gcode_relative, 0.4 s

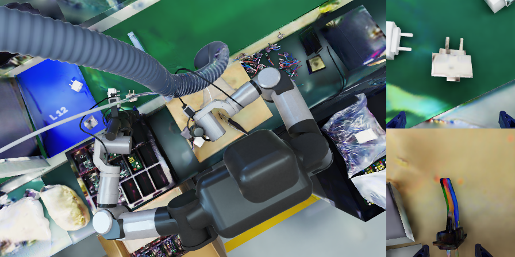R 246 36 39, 12 11 -99, 29 -95 -7, 35. L 462 288 119, 53 -25 -81, -36 -93 5, 68. Camera 208 93 1383, 3 -2 -100, -46 -89 0

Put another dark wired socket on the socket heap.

T1 G91 G1 X1.2 Y2.5 Z-13.9 A0.1 B0.2 C-0.1 S0.0
T2 G91 G1 X-4.7 Y2.3 Z6.9 A0.0 B0.0 C0.0 S69.8
